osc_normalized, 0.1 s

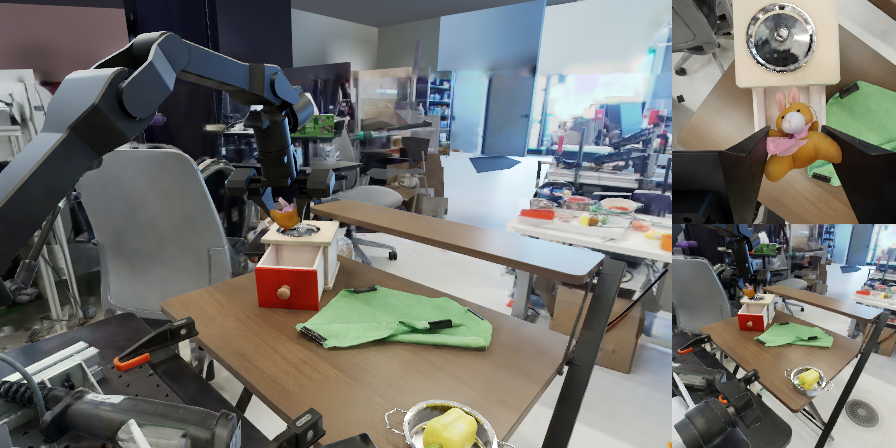R 508 214 178, 28 20 -94, 60 -80 2, 43. Camera 89 -367 368, 66 70 -28, 73 -69 0

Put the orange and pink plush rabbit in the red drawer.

[0.004, 0.003, -0.052, -0.008, 0.016, 0.005, 0.59]
